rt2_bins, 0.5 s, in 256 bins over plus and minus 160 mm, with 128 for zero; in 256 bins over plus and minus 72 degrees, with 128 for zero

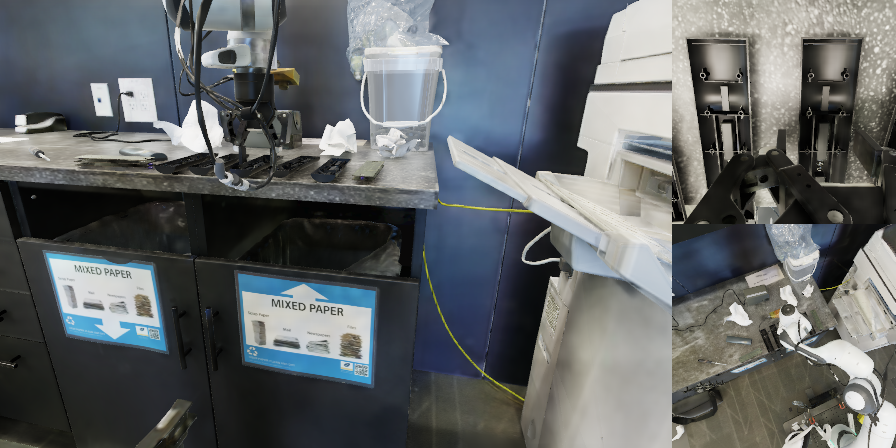R 737 43 16, 0 0 -100, -1 -100 0, 63. Camera 26 -262 149, 92 19 -33, 20 -98 1

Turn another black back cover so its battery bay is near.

0 128 128 133 128 128 128 74
